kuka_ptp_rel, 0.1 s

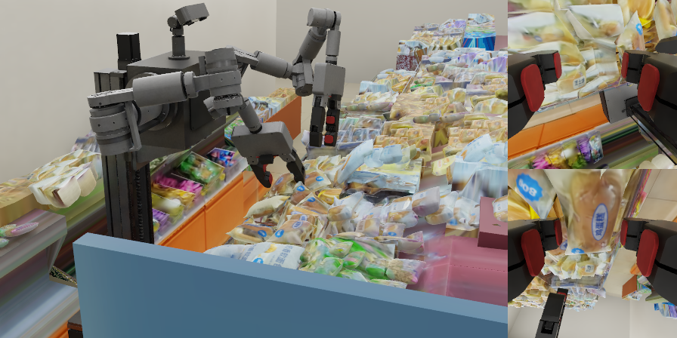R joints 10 107 -8 -98 -111 -51 33, 288 198 123, 16 58 -80, -98 1 -19, 106. L joints -153 -49 117 -106 -89 125 -44, 370 410 206, 0 -26 -97, -26 -93 25, 106. Camera 853 -1681 880, -32 88 -34, 94 34 0

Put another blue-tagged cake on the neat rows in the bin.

R: PTP_REL {A1 -0.29, A2 0.39, A3 -0.14, A4 0.42, A5 -0.19, A6 -0.02, A7 -0.04}
R: GRIP(105.3)
